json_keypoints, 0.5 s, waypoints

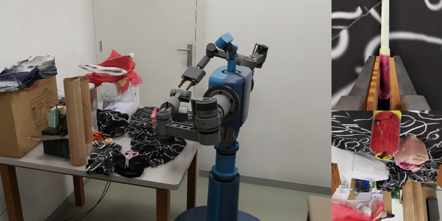R 385 -435 165, 40 66 -64, -85 52 0, 68. L 328 -170 25, 12 -60 -79, -98 -20 0, 6. Camera -337 1655 812, 35 -87 -34, -93 -38 0
{"right": {"points": [337.7, -513.5, 241.7, 423.1, -457.8, 164.7, 347.8, -412.1, 164.6]}, "left": {"points": [313.2, -98.5, 120.1, 315.4, -173.0, 25.2, 340.9, -167.8, 25.3]}}

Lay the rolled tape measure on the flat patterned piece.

{"left": {"points": [312.8, -97.1, 127.6, 308.2, -173.0, 32.6, 347.7, -165.0, 32.8]}}
